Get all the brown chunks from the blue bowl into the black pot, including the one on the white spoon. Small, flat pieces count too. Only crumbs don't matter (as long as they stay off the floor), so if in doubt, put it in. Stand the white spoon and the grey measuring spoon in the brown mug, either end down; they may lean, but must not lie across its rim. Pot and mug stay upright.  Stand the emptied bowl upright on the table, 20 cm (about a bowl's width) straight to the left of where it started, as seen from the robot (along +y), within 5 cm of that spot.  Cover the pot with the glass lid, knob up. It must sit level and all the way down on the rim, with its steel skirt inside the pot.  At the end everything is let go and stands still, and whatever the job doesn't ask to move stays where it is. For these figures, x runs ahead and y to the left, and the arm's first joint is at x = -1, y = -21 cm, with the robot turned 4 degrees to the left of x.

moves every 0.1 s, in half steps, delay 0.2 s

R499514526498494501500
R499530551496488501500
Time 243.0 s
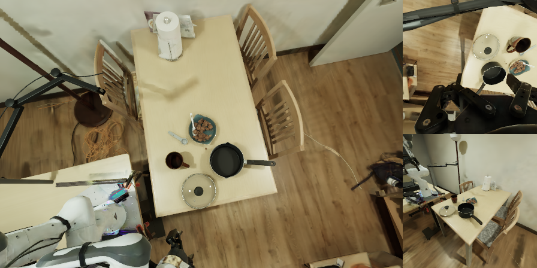C576 R488722201517597519454491588088e356658196

R500538566496486501500
R504544578494482499493
R506546581493482498493
R506546584493482498495
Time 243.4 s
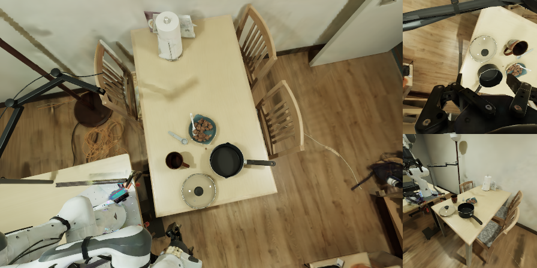C576 R487727209513597518448492585086e357657196

R506536564495486496500
R506536564496488498500
R505538566496486498500
R505542579496484498500
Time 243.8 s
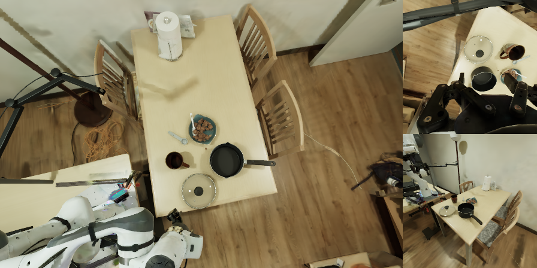C576 R486733220511598516440494580081e360657197

R505534566496488498500
R507536568496488498493
R507538572496488498493
R507544582496486498495
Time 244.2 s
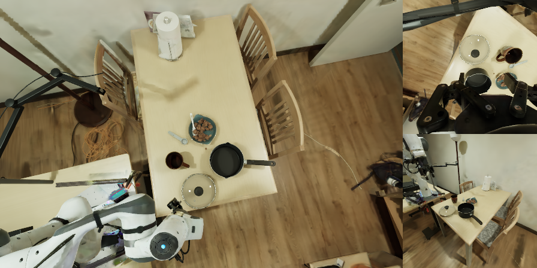C576 R486739230509599513434496575079e363656198

R507536568499488498500
R506538571499488498500
R507538575499488498500
R506542584497486500500
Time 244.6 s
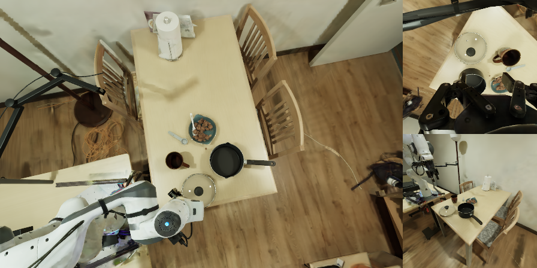C576 R486744239508599511428498570074e367655200

R506536571499488498500
R507538572497488500493
R508538577497488500493
R508542587497486500495
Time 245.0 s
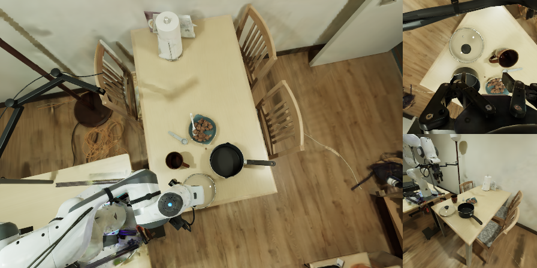C576 R486750249507599509423500563073e372654203

R510532573500490500500
R513532576500488500500
R514534577498488501500
R512538589498486501500
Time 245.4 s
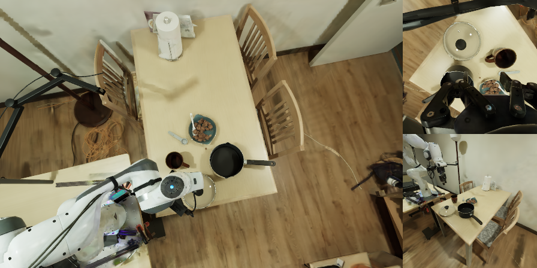C576 R485757260506600506417501556067e379653208

R513532576500488500500
R512534579500488500493
R513536580498486501493
R513540590497484500495
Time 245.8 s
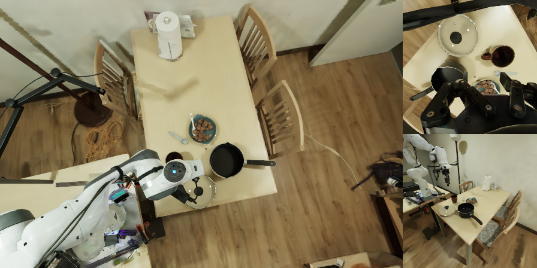C576 R485763271505600504413502550065e385653213

R514532577497488500500
R515536579497486500500
R515538579497486500500
R515540586497484500500
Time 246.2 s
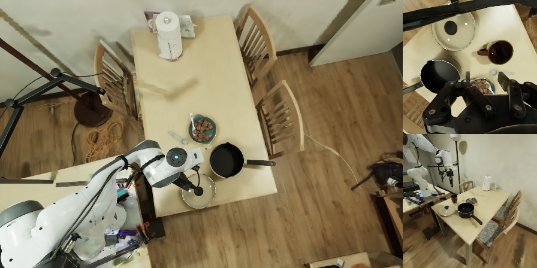C576 R484769281503600502410502543060e392654219

R516532571497486500500
R517536575496486498492
R519538578496484498492
R518542587493482498495
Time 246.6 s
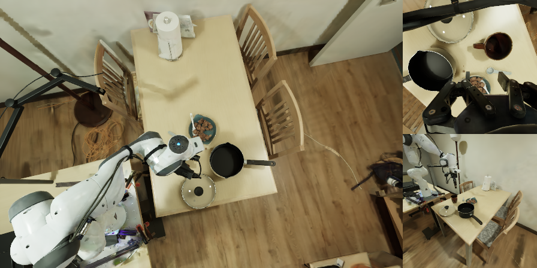C576 R484774291502600501407501537059e397656225

R519534571495484496500
R519536574495484496500
R520538575495484496500
R520542585493482498500
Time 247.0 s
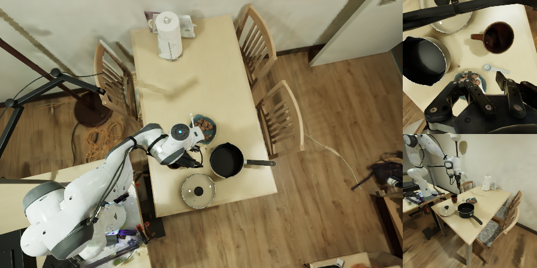C576 R483780301501600499404501529052e403659232

R517534572496486498500
R517538575494484499493
R517538575493484498493
R516542583492480499494
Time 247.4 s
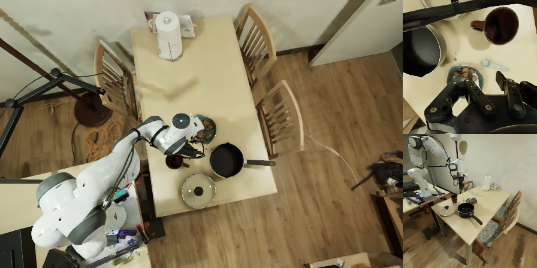C576 R484786312501600497402502521052e409663239

R513534570493484500500
R512536572493484500500
R514536575493482500500
R515540582490480500500
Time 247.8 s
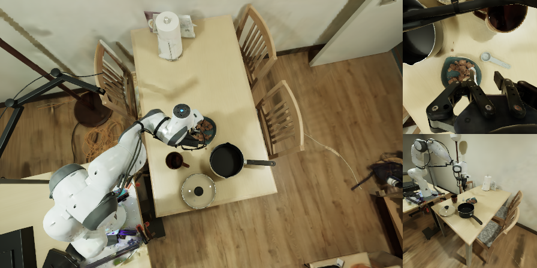C576 R484792322502600495401502513045e414669247

R514532567493484500500
R513534570493482500493
R516536573491482502493
R515540582490480500495
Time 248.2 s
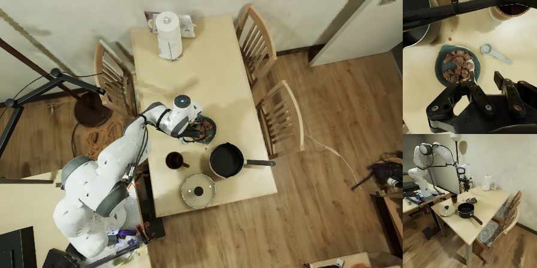C576 R483799334501600492400502505043e418677255

R515532569493482500500
R514536575493482500500
R515538576493482500500
R516538581492480499500
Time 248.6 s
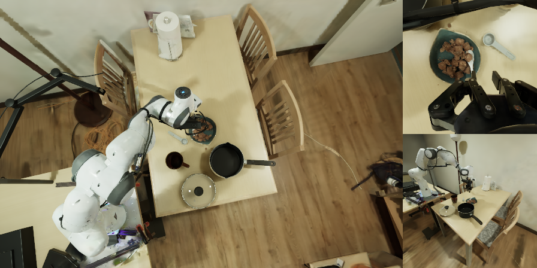C576 R483804344501599489400501496038e421686262

R515534572492482499500
R514532565494484499493
R515526559494486499493
R516522551494488499495
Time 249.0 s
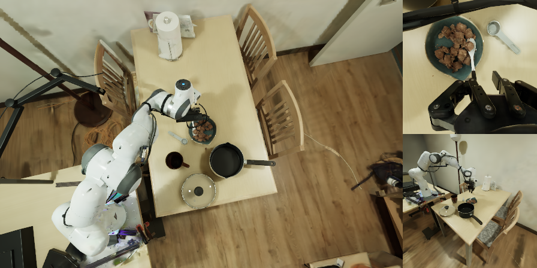C576 R483810354502599486401500488036e423696269

R517516545494490499500
R515512539497490500500
R514510532497492500500
R513508528497492500500
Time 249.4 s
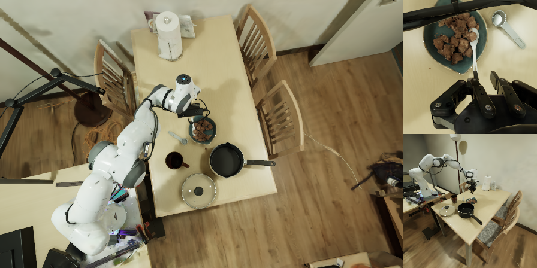C576 R483813359502599485401500484031e424704273

R511506524496492498500
R510504523496492498500
R508504524496494498500
R509502518499494498500
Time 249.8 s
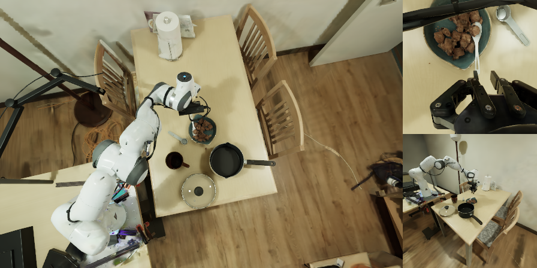C576 R484815363502599484402499481031e424710276

R510500513
R510498507
R510494503
R508494501
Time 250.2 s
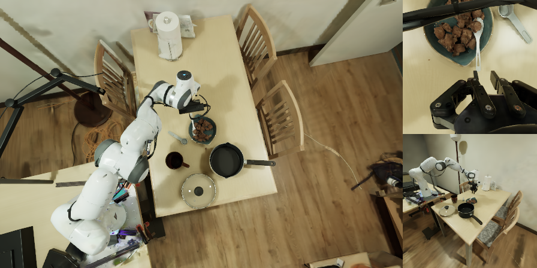C576 R484816365502599484402499480031e424714277

R508494501
R506496501
hold
hold
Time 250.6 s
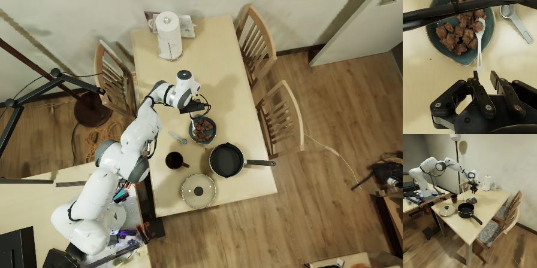C576 R485816365503599483402500479031e424714277

hold
hold
hold
hold
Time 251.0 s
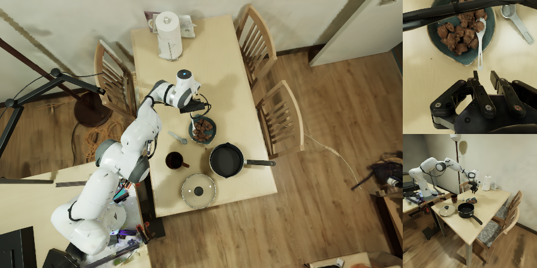C576 R485816365504599483402500479031e424715277

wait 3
R499526496
R502556489
R502570489
R504574492
R505564496
R507552500
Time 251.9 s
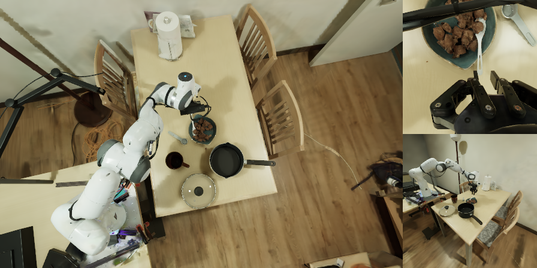C576 R485822363502598482402498479031e425717277

R508530504
R509516506
R508506507
R509502508
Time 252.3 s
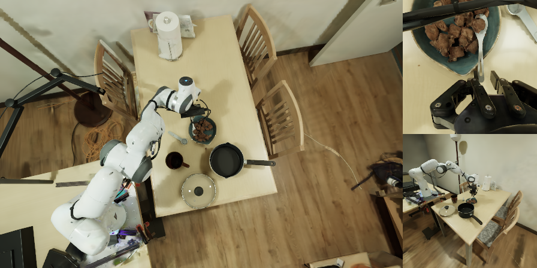C576 R484830362502598481402498479031e425721278

R509502508
R508502507
R506502505
R506502501
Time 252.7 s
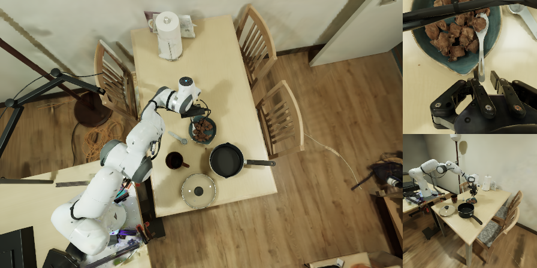C576 R485830363502598483402498479031e426721278

R503502498499502498469
R500502497499502498469
R499502498499502498472
R497500500500502500482
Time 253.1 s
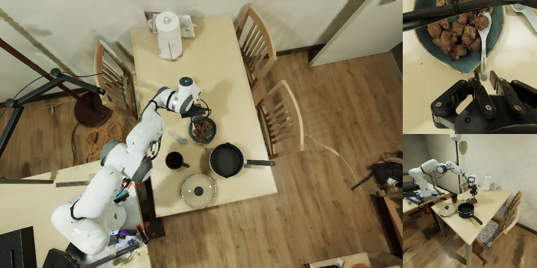C576 R486830363503599483402499479019e426721278

R496500501500502500489
R496500501500502500489
R496500501500502500489
hold
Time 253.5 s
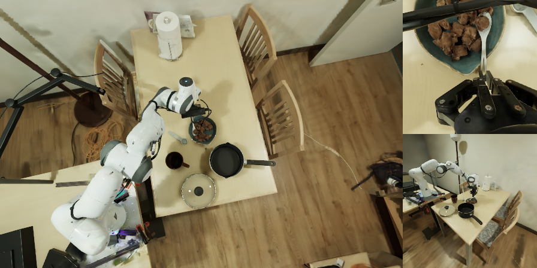C576 R486830363503599483402500479012e425721278

hold
hold
hold
R497494500
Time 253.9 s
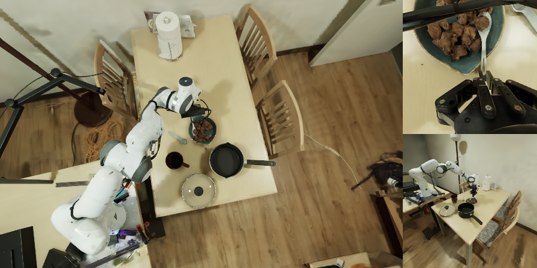C576 R486830363504598483402500479012e426720277

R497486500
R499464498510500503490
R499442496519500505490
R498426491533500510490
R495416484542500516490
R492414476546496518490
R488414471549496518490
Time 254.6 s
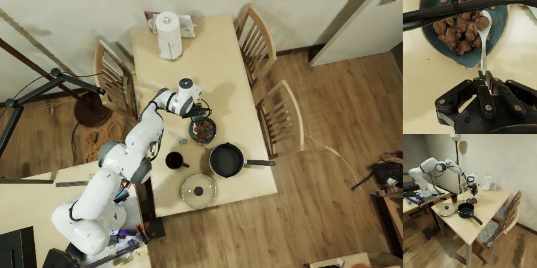C576 R488825366504600494402503481012e427714275

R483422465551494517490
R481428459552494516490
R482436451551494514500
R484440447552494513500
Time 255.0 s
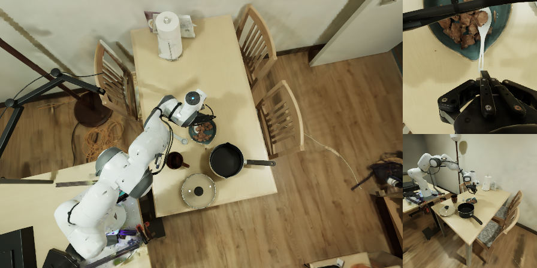C576 R490814365496597524402500482000e433699261

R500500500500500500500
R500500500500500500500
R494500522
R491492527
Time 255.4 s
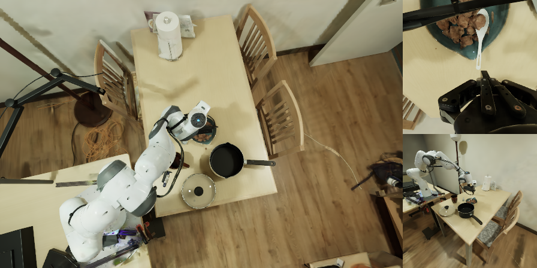C576 R491812358492592538401499483000e437693252

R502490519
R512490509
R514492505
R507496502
